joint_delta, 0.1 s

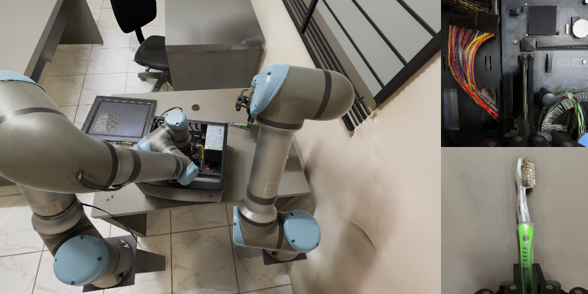R joints 77 -54 107 -142 -91 -80, 593 -319 40, 0 0 -100, 92 -39 0, 14. L joints 40 -69 127 -148 -92 -129, 391 41 77, 0 0 -100, 98 -20 0, 3. Camera -59 -13 980, 48 -12 -87, -13 -99 6

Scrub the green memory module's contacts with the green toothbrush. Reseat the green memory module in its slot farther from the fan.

R500513501486500500486 L500508502491500500498
